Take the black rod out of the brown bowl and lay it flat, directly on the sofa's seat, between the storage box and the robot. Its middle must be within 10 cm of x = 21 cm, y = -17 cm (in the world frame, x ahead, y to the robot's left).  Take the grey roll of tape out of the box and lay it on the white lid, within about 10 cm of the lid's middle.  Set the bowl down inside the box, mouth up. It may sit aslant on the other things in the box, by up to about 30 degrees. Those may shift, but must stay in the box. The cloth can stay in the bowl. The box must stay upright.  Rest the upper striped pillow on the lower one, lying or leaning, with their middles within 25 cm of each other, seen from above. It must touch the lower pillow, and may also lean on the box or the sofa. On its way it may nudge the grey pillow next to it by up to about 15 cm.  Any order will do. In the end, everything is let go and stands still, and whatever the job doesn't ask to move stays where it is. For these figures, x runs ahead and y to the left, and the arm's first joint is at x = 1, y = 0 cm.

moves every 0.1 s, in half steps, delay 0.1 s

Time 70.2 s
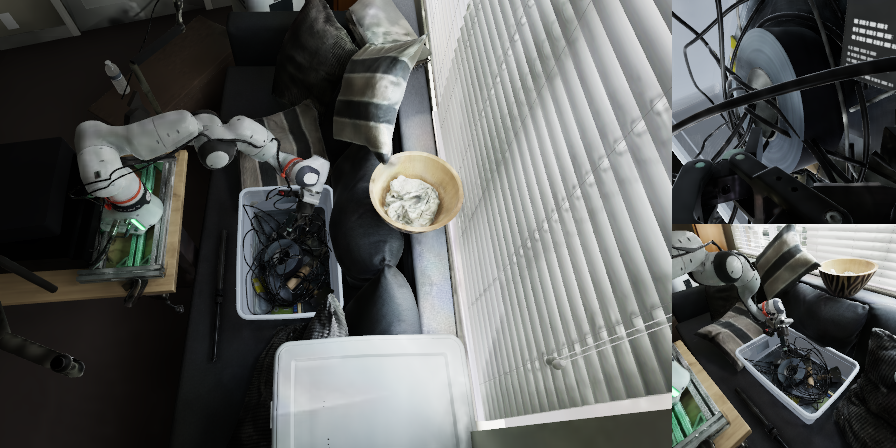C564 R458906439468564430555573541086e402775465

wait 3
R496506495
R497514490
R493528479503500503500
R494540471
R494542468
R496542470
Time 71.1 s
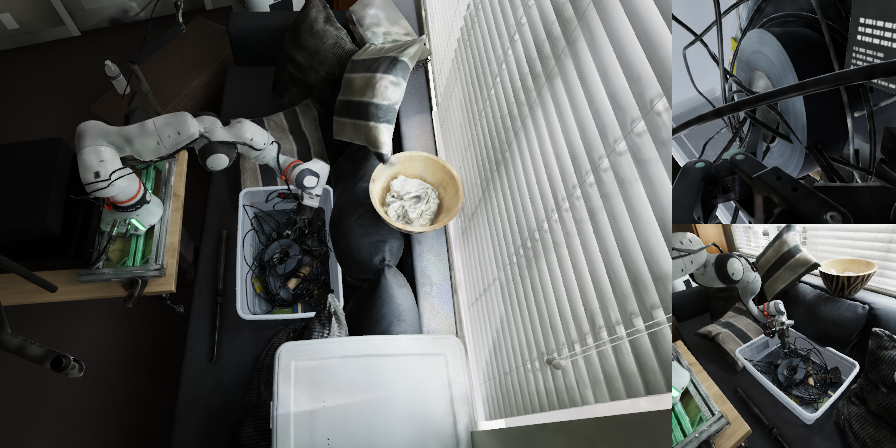C564 R457908436466563431555573540086e402776464

R497538474503496500500
R498532476503494500500
R500526474503494500500
R498522473503492497500
R497516471503492497500
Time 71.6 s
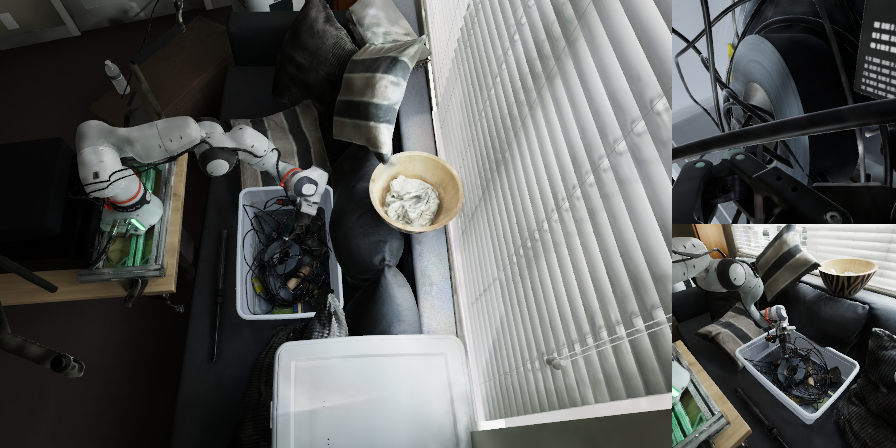C564 R454913432464563431555574539086e402780461

R494512471502492499500
R497506477502492499500
R500500484502492499500
R504498489502492499460
R504496492502494499460
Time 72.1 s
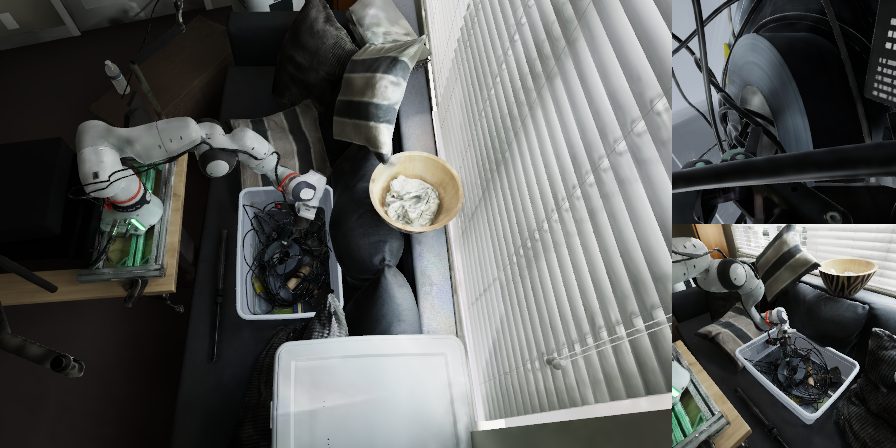C564 R452916429465564432555573540083e402779460

R506494492502494499460
R506494492502494499460
R506500492502494499460
R505502493502494499460
R506502495502494499460
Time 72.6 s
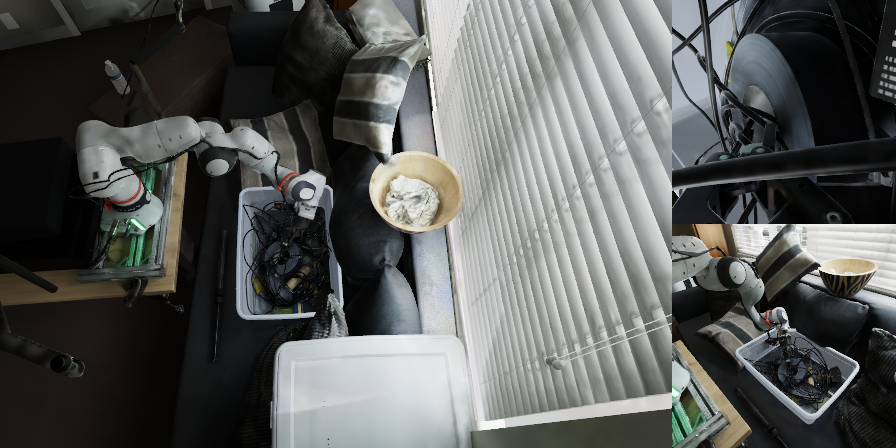C564 R452915428465564431555573540067e402778461

R506502495
R505504496
R505504496
R506504498
R503496497497498503490
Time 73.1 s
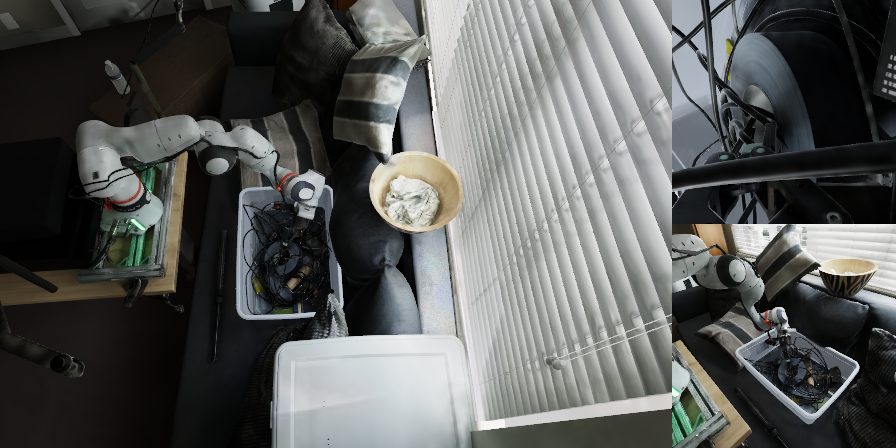C564 R452915428466564431554573541067e403777461

R500490497492500506490
R496476495485502510490
R491462495479504515490
R485450494474506519460
R479442497473506520460
